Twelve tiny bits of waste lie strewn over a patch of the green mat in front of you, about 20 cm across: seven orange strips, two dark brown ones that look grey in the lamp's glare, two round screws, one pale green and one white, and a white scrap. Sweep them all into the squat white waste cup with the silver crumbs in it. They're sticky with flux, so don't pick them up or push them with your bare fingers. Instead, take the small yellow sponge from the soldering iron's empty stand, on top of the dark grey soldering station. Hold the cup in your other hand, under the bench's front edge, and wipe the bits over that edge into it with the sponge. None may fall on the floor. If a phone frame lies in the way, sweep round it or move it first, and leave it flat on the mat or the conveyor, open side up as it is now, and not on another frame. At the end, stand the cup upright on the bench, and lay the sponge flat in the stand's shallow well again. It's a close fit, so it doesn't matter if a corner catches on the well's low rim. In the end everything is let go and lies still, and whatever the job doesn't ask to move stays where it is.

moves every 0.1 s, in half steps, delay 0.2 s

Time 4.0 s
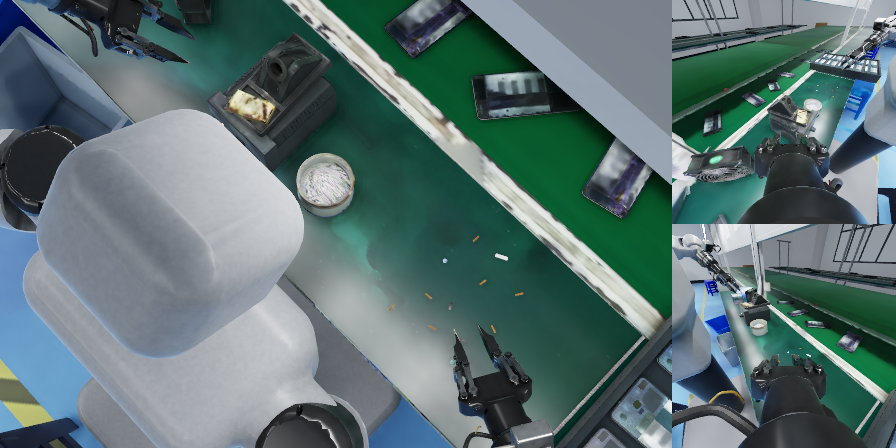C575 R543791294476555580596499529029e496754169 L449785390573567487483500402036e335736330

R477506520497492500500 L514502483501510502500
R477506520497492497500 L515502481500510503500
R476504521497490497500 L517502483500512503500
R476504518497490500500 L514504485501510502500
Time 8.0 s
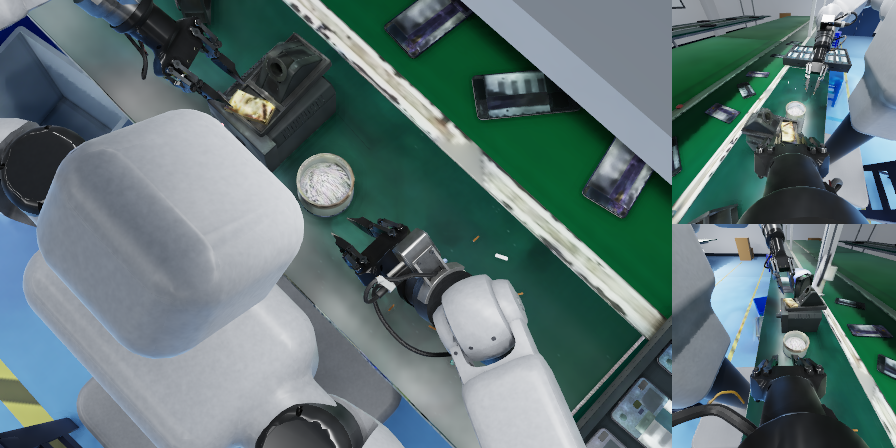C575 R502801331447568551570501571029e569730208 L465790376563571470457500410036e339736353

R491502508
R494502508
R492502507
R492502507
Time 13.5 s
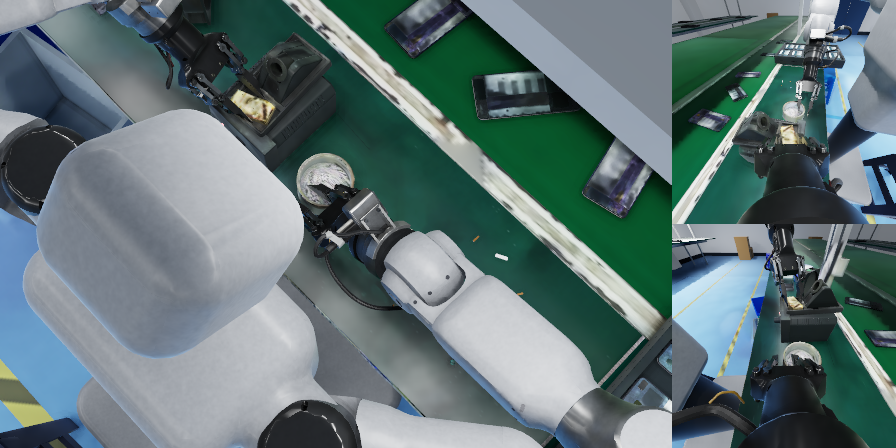C575 R487813347447568551570501572029e581727244 L472796373560571464449500414035e343735364

hold
L500498500
L500496500
hold
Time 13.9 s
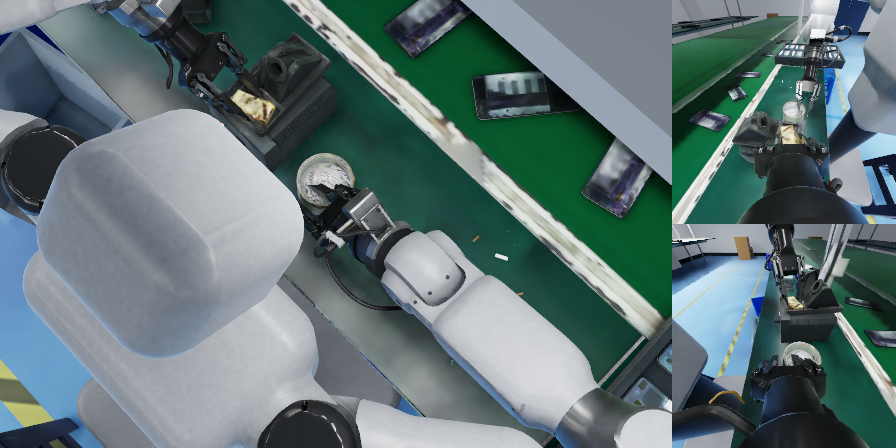C575 R487813347447568551570501572029e581727244 L472796373560571464449500414034e343735364

hold
hold
R500500500500500500471
R500500500500500500471
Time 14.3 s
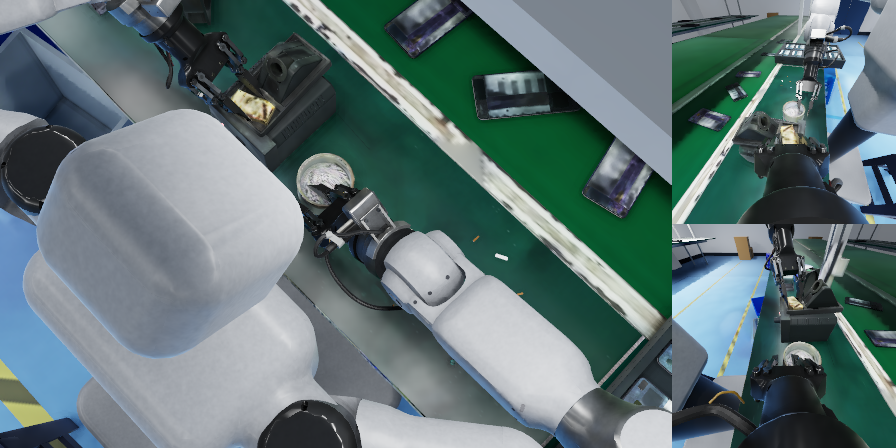C575 R487813347447568551570501572029e581727244 L472796373560571464449499414035e343735364

R500500500500500500482
R500500497500500500493
R502500499500500500493
R499502498500500500493
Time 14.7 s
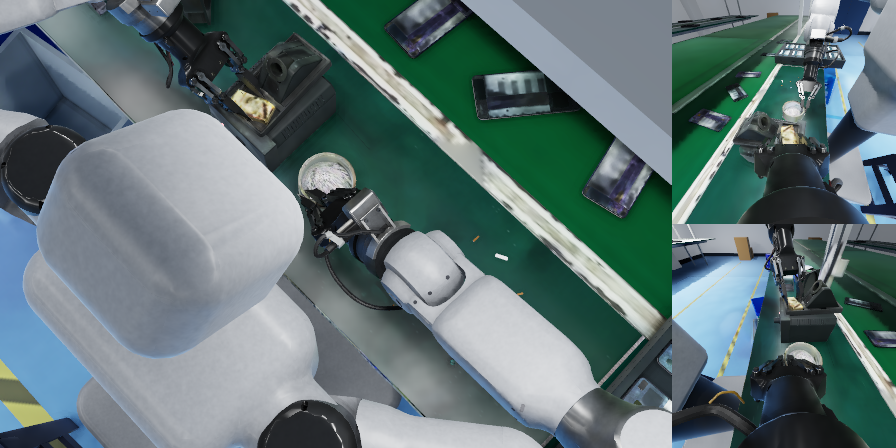C575 R487813347447567551570501571008e581727244 L472796373560571464449500414035e343735364

R499502498
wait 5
L500500500500500500495
L500500500500500500495
L500500500500500500494
L500500500500500500494
L500500500500500500494
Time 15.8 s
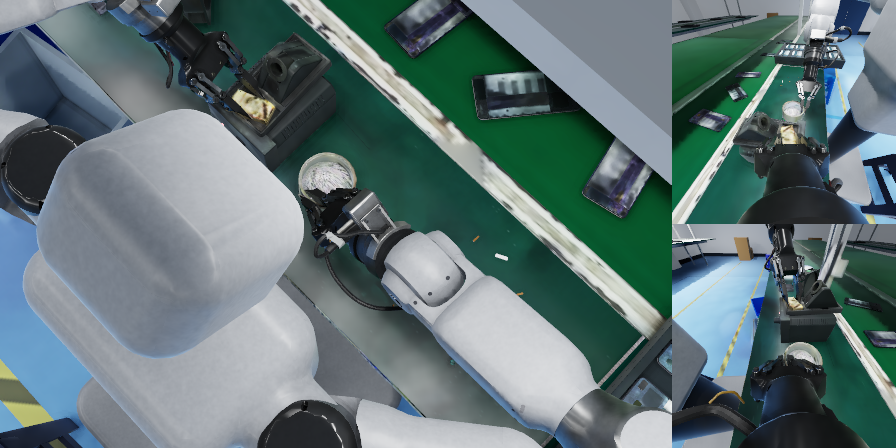C575 R487813347447567551570501571008e581727244 L472796373560571464449500414030e343735364

L500500500500500500494
L500500500500500500495
L500500500500500500495
L500500500500500500507
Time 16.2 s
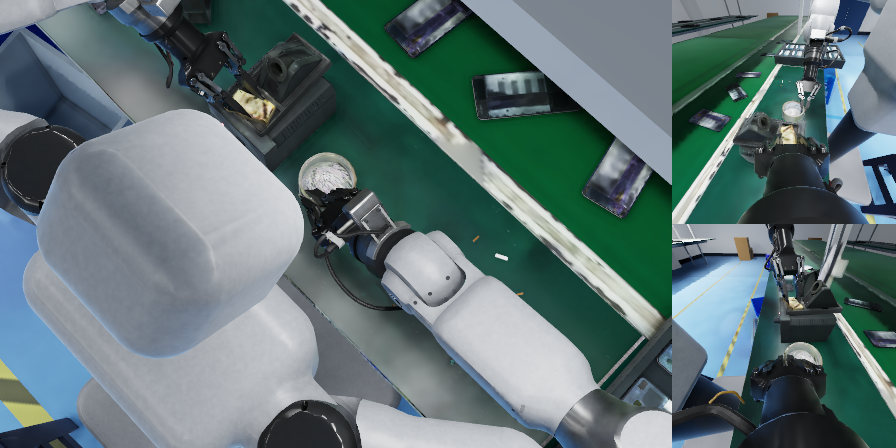C575 R487813347447567551570501571008e581727244 L472796373560571464449500414029e343735364

hold
hold
hold
R500492497 L500498500
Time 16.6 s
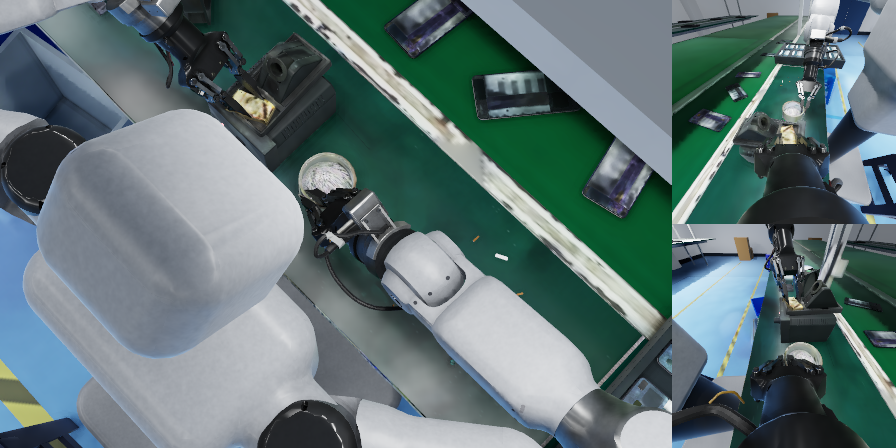C575 R487813347447567551570501571008e581727243 L472796373560571464449500414029e343735364

R502484496 L500494500
R505476493 L500490500
R505470490 L500488500
R508470488 L500488500
R503476492 L500492500
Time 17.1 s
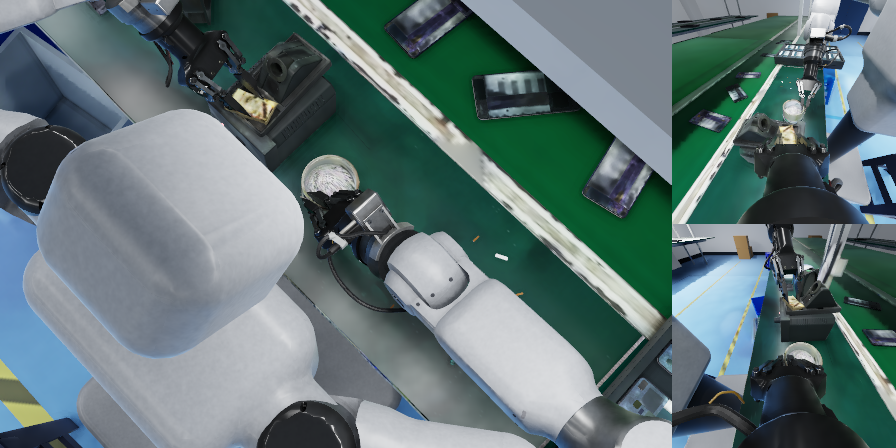C575 R489810345447568551570501571008e580725240 L472794372560571464449499414029e343735364

R505484488 L502492499
R509488479 L502490496
R512490477 L503490495
R512490477 L503490495
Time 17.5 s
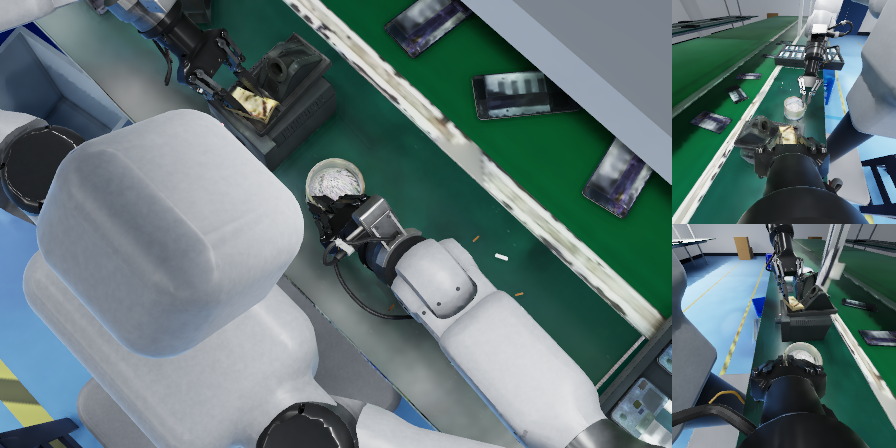C575 R491808342447568551570501571008e579725234 L472793372560571464449499414029e343735364

R512490477 L503490495
R513490478e485494458 L505490496
R508492485e489494472 L503492497
R508494485 L503494495
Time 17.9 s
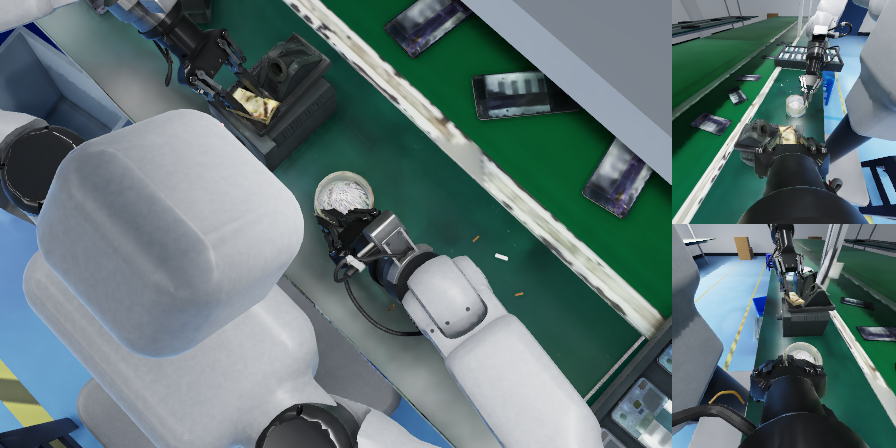C575 R494807337447568551570501571008e576725224 L473791371560571464449499414029e343736364

R509494479 L506494492
R512492477 L509492492
R512492477 L509492492
R513494478 L509492492
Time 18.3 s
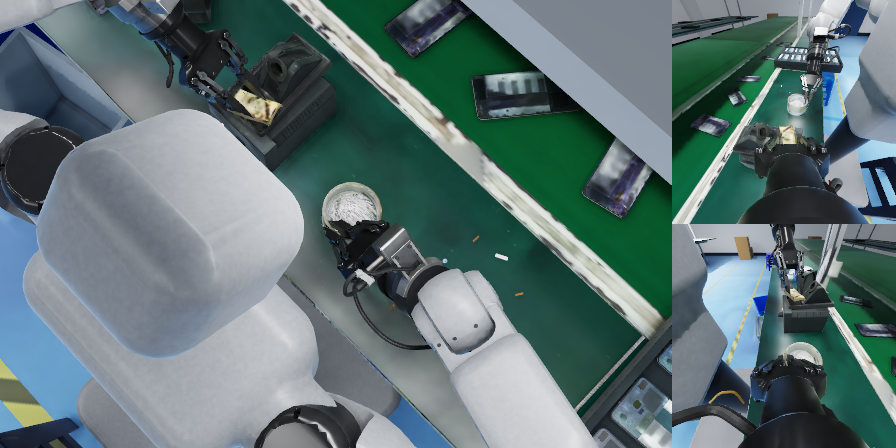C575 R497807333447568551570501571008e573726217 L474790370560571464449499414029e343736364

R511494480 L508492491
R511494480 L509492492
R511494480 L508494493
R511494480 L509496492502502499500
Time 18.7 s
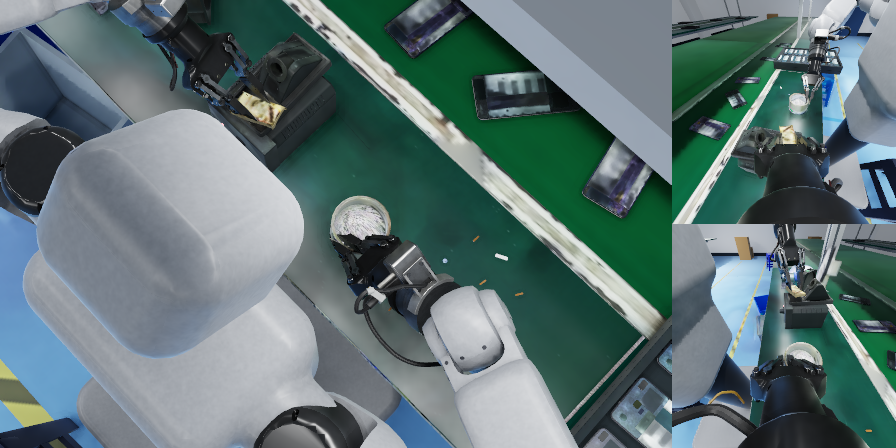C575 R500806327447568551570501571008e567729206 L475788368560571464449499414029e344736366

R511494480 L512496490
R511494480 L515498490
R513496478 L515498490
R513496478 L514498488
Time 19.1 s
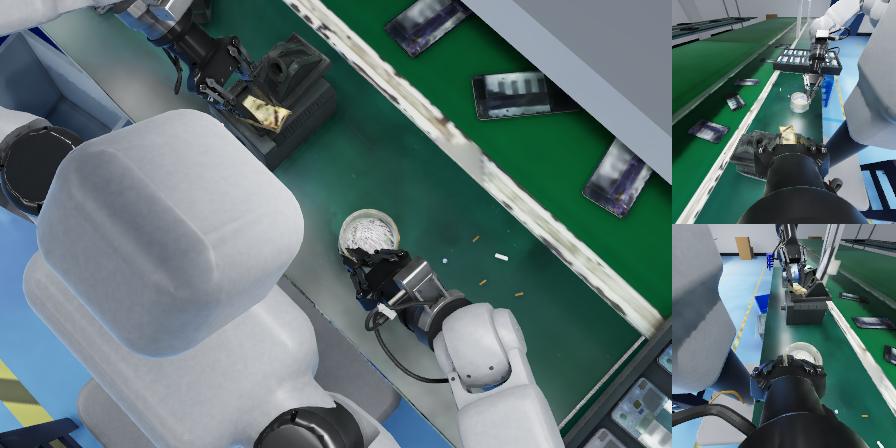C575 R503806322447568551570502571008e561734197 L478787366560571463448500414029e345736367

R514494480 L514498488500502500500
R515494481 L512498490
R518494484 L512498492
R517494483 L513498491
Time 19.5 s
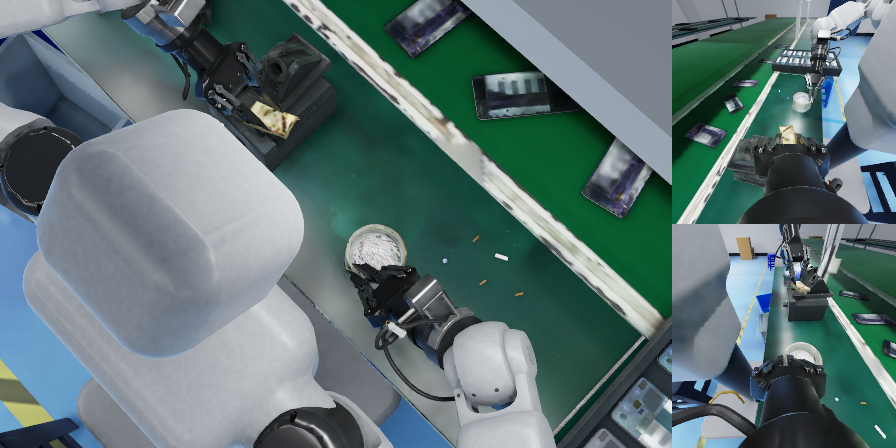C575 R506807317446568550570502572008e553739189 L480787364560571463448500415029e347736370

R518494481 L515500487500502500500
R518494481 L515500487
R518496481 L515500487
R517496480 L516500488500502500500
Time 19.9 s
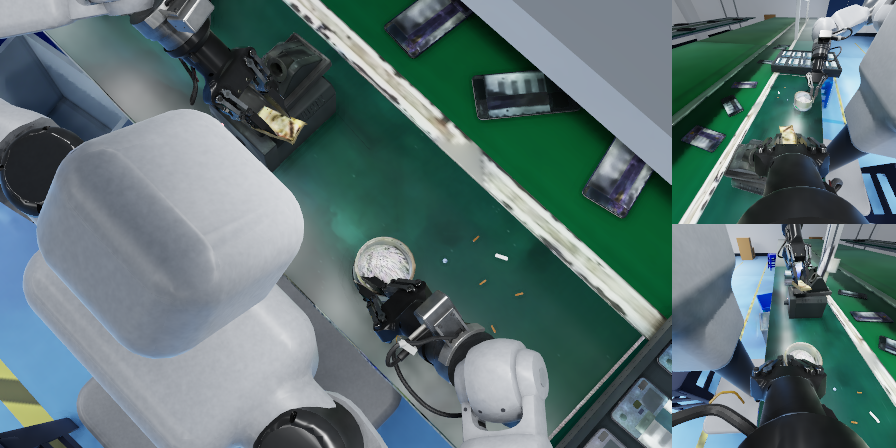C575 R509806312446568551570502572008e545743183 L483786361560571462447500415029e349736373

R519496479 L515500487
R519496479 L515502487
R518496481 L514502488500502500500
R515496481 L514502488
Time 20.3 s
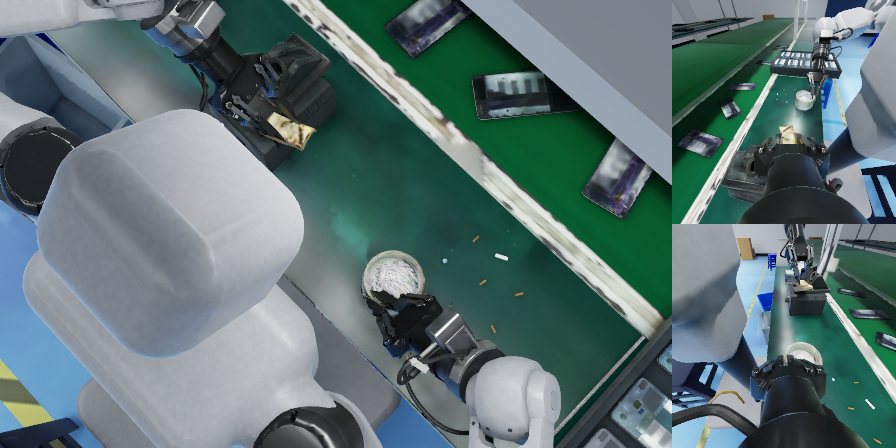C575 R512806307446567551570502572008e538747179 L486786359559571462446500416029e351736377

R516498478 L516502488
R514498477 L517502486500502500500
R516496476502502499493 L515502484
R514496477 L515500487
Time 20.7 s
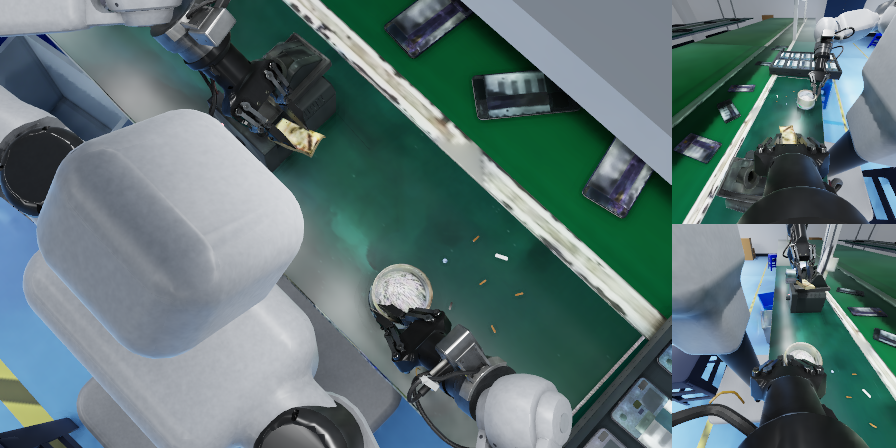C575 R514806302446567551570502572008e531749176 L489786357559571461445500416029e354736381

R514498477 L515500487500502500500
R516498476502502499493 L515502487
R512498484 L511502491
R504498483500504500493 L509502489501502502500
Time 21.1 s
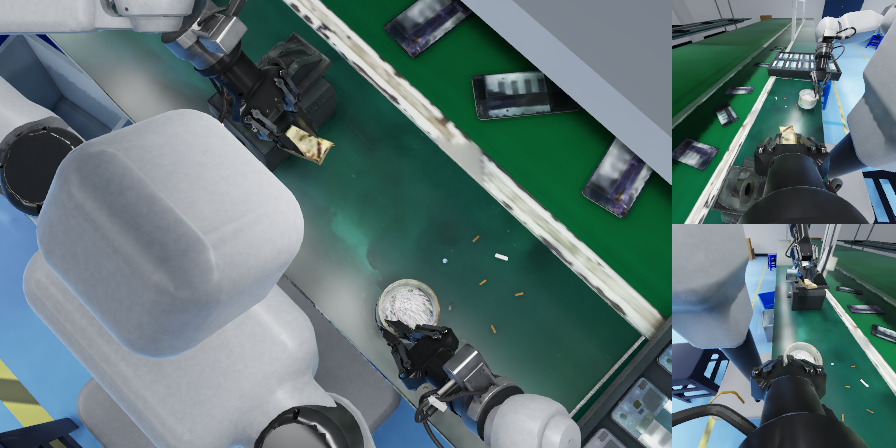C575 R517806297447567552571501571008e523751173 L493786354559571461445500417029e357736385

R497496479500506500493 L514504488
R493496474502506499493e442484482 L517502486500504500500
R490496474502506499493e443476483 L515502484
R490496474502506499493 L515504487
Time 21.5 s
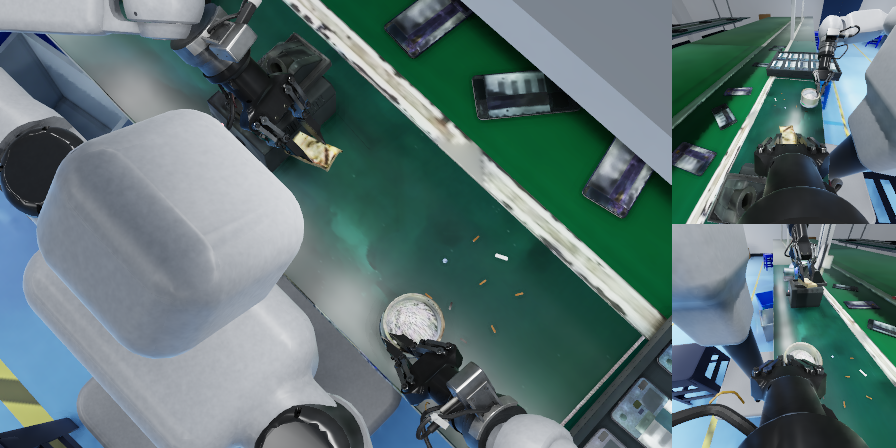C575 R517806293449567553573502568008e515751171 L495787352558571461444500417029e360736388

R490496474502506499493 L514504485
R492496475 L514504485500502500500
R489496478502506499493e451462492 L511508485
R487498479502508499493e445450492 L508510485498504501500
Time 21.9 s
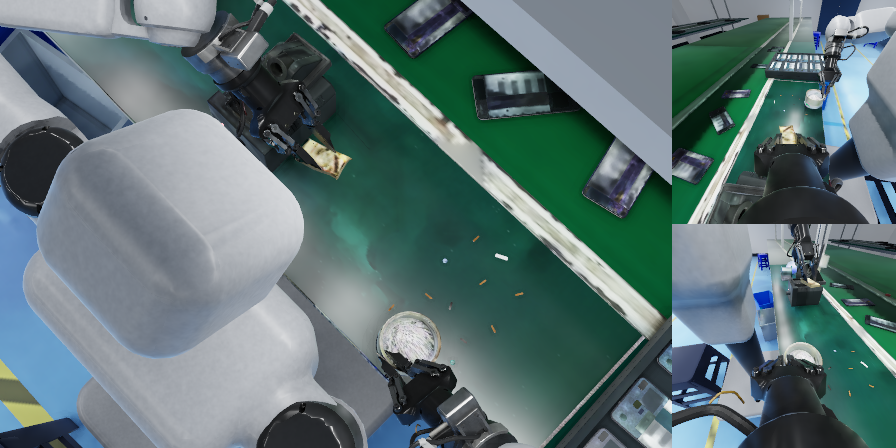C575 R515806287452567556577502564008e501747168 L499787349558571460443501418029e365735392

R482498476500508500493 L508510482
R483496478500508500493 L509510486500504500500
R483496478500506500493e442458503 L508512485
R483496478502506499493e444450506 L508512485498502501500
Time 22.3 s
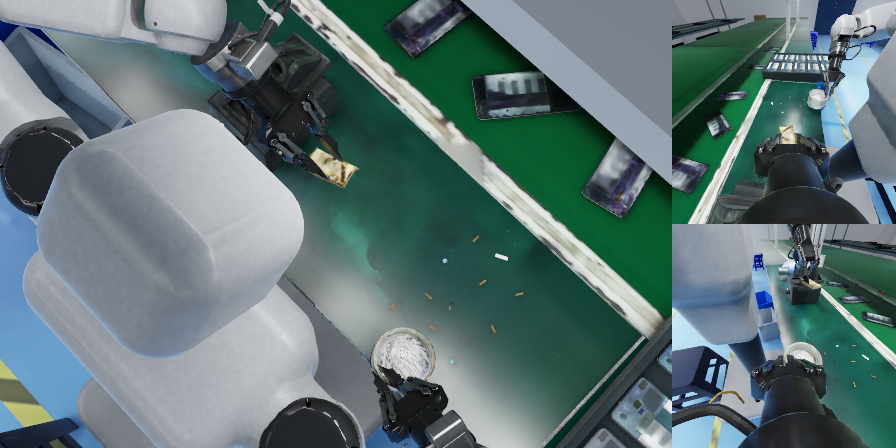C575 R513806282455567559581502559008e489740167 L501788346557571459441501420029e368735395

R482496476500508500493 L507510483498504501500
R486496481500508500493 L508510488
R487500479502506499493 L508512488500504500500
R486502478502506499493 L507514483
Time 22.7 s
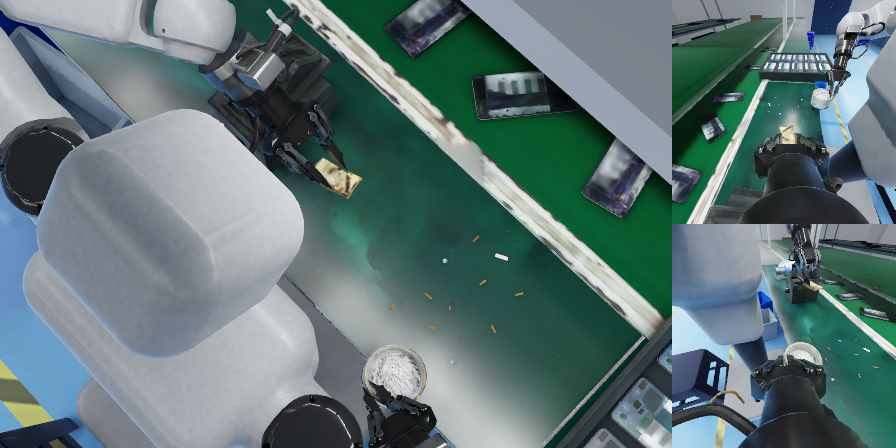C575 R510806277458567561584502555008e478734169 L502789343556571458439501421029e371735397

R483502478500508500493e442472519 L508516482498504501500e523486514
R482502479500508500493e445472522 L507516481e524484516
R483504478500506500493 L508516485501504502500
R484502479500506500493 L507514483500506500500
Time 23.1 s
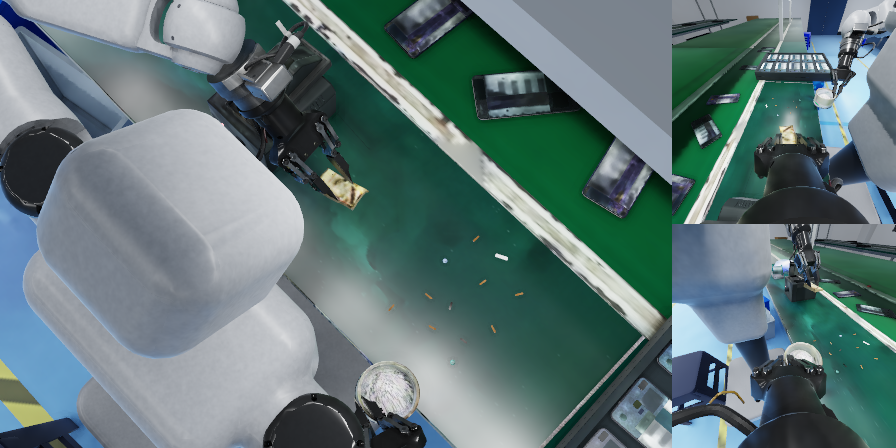C575 R507807272463568564587501549008e464729173 L504792340555571456437500422028e376734400

R488502484500506500493 L507512486
R491512487500506500493 L507516486500504500500
R494522490 L509518479
R495524491502504499493 L510518478500506503500e537480518
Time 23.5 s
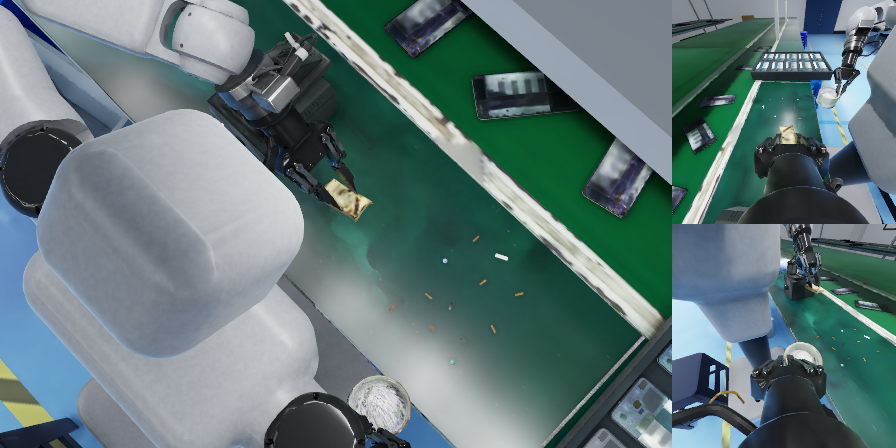C575 R505809268465568565589501546008e456726177 L505794336553571454434501425028e381733403

R496524493e493494504 L507518475498508501500e540476518
R496524493503504500493e498492501 L511518482
R495516494 L506514489501502502500
R499516498 L504512486498504501500
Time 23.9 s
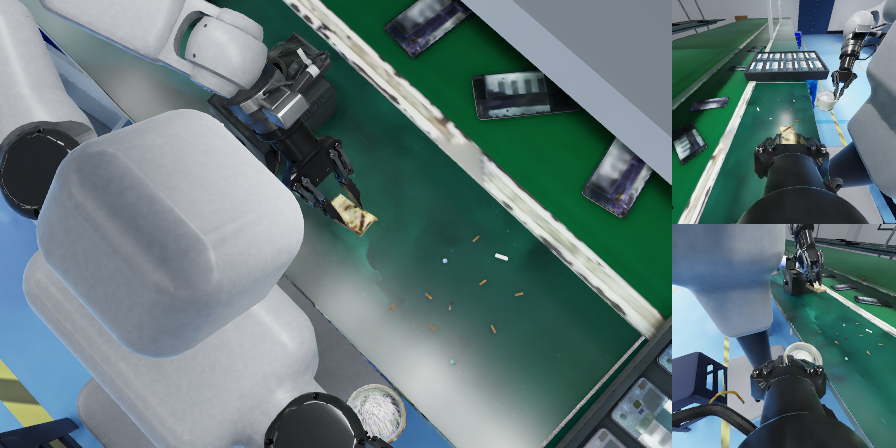C575 R504813266467568566590501544008e454726178 L507797332552571452431501427028e386731406

R501522502 L507514486498504501500
R503526503 L508518485500504500500e535478512
R503528503 L508516482500504500500e536472511
R501528502 L507516486501504502500
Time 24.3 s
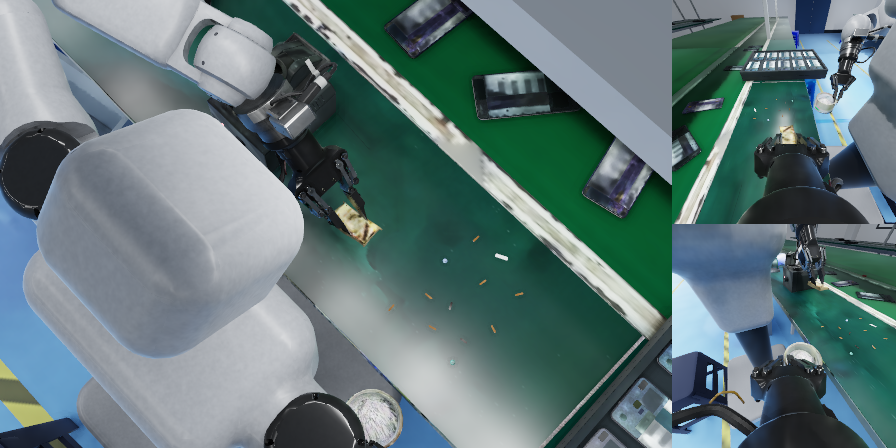C575 R503819265467567566590501543008e455728177 L509799328550570450429501429028e392730408

R501526502 L508514485501504502500
R501520504 L506512489
R501520504e513510494 L507514486498504501500
R503524503e515510493 L510516484e539480508
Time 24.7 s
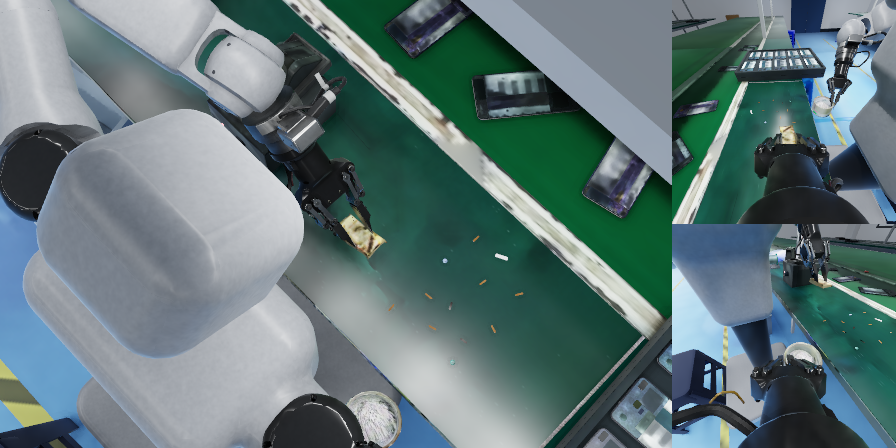C575 R503824265467567566590501543008e456732176 L510802325549571449427501432028e399726410

R501526502 L511520482500504500500e545476506
R503526503 L508520485501506502500
R503528503 L509518486
R503520503 L509514489500502500500
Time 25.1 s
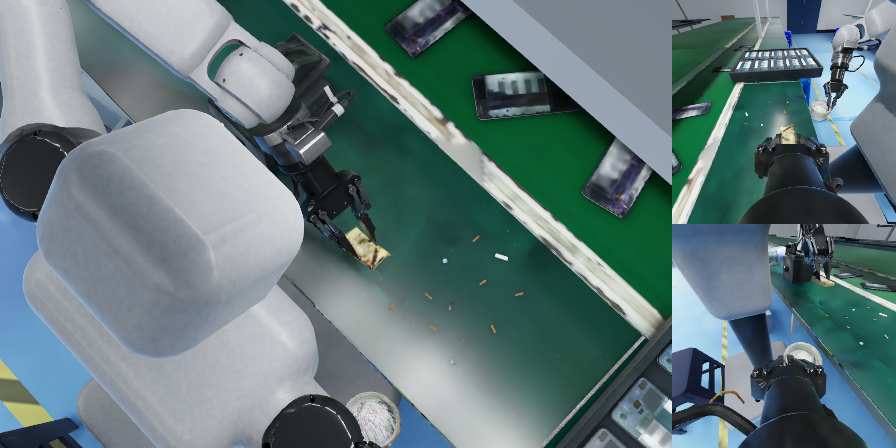C575 R503830265467567566590501543008e458735175 L512805321546571447425500434028e406724411

R500514506 L509516486e537488503
R499512508 L516520488500502500500e545486503
R499512511 L516524488
R501510510 L518522490500502500500
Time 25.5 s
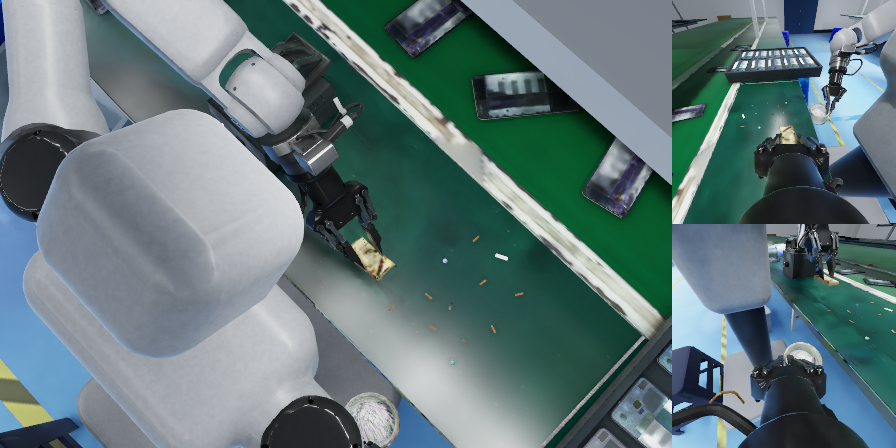C575 R503834266467567566590501543008e459738174 L514807318546571446423500436028e413723412

R497504518 L514522488
R495500525 L518524493
R492496533 L519524491e543500500
R494494527 L516520494e537496500
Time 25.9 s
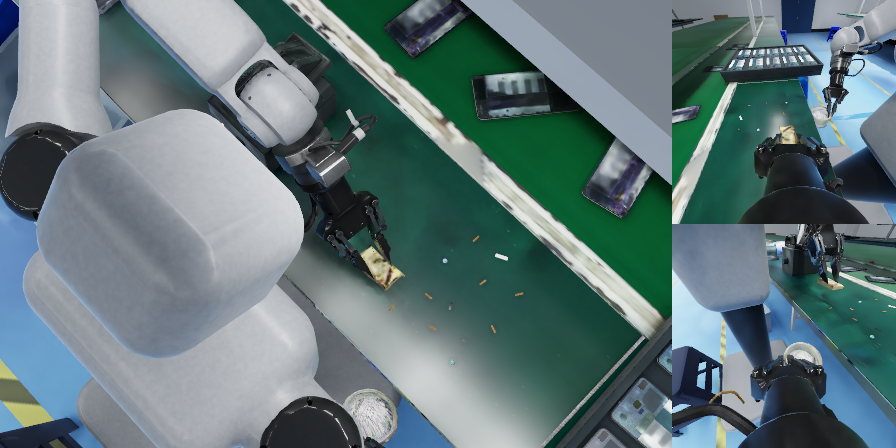C575 R502836268467568566590502543008e460741174 L518811316545571446423500436028e421724413

R494494529 L513518497
R493496532 L516518497
R490492535 L516520494
R492494533 L516518494
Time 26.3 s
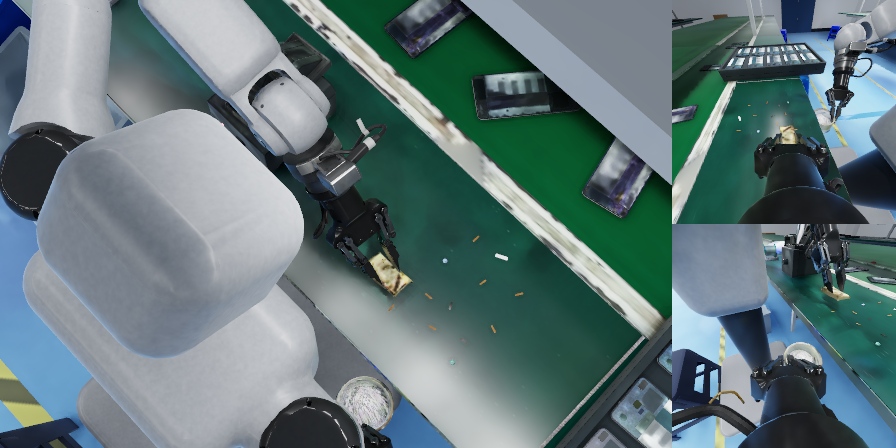C575 R501836273467568566590502543008e460743174 L521814314545571446423501437028e427724413

R493494532 L512514495
R492494531 L509508498
R492494528 L507506499
R494492527 L507506499
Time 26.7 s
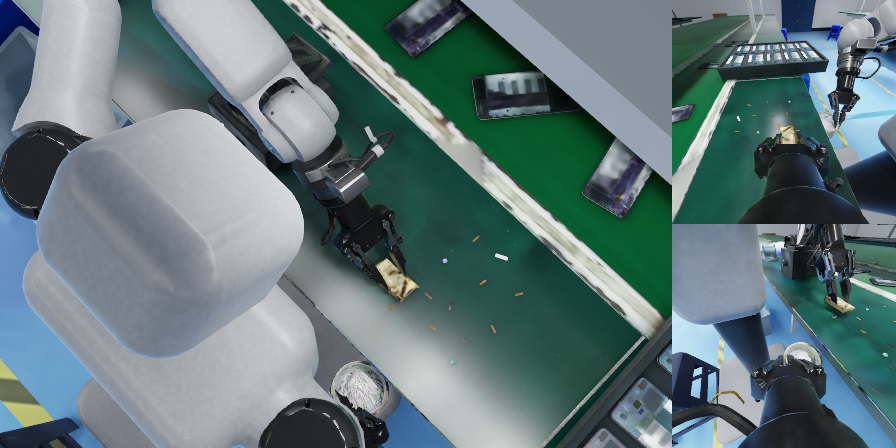C575 R499836278467568566590502543008e461746174 L523817313545571446423500437028e431726413

R496494522 L506506498
R496494520 L506504498
R497494518 L504502499
R497494518
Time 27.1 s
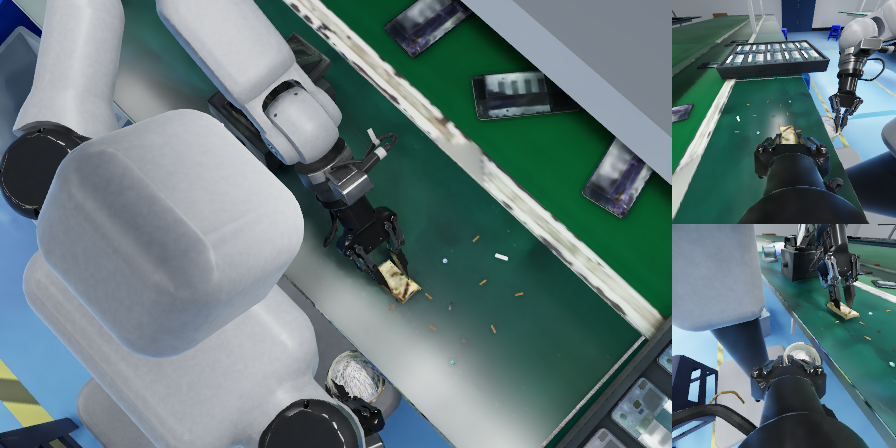C575 R498836281467568566590502543008e461748174 L524818313545571446423500437028e432726413

R497494518
R497494518
R498494515
R498494515
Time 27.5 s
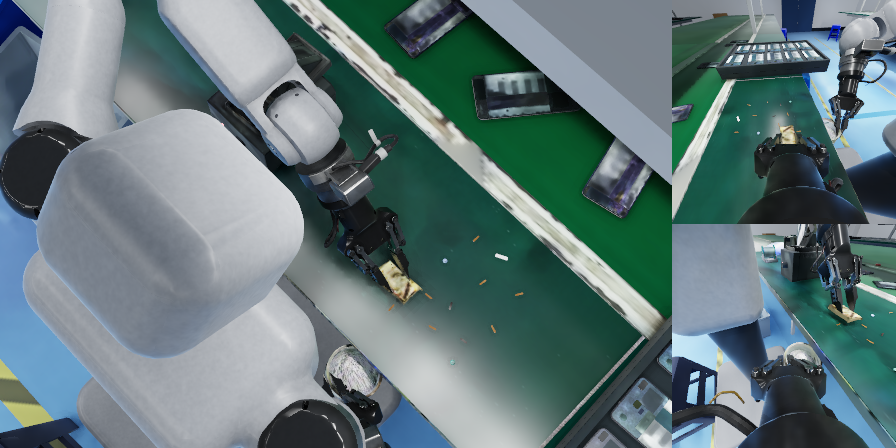C575 R497836284467568566590502543008e462749174 L524818313545571446423500436028e433726413

R498494515
R498494515
R499494514
R498494513
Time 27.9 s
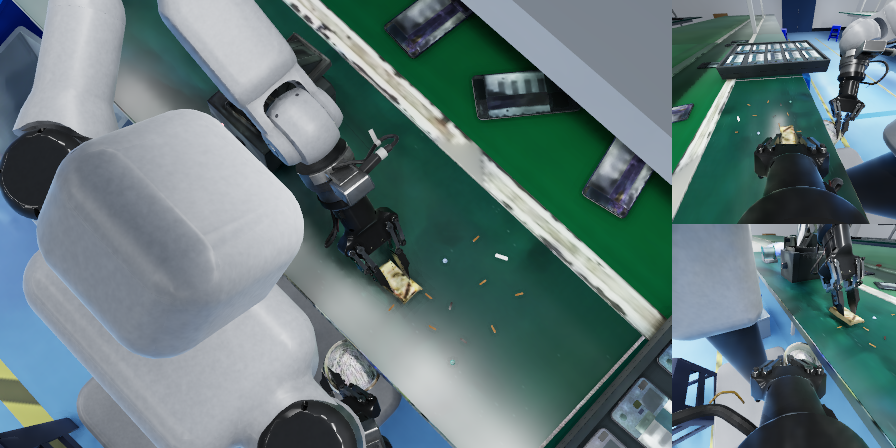C575 R496836286467568566590502543008e462751174 L524818313545571446423500436028e433726413

R498494513
R499494514
R498494515
R498494515
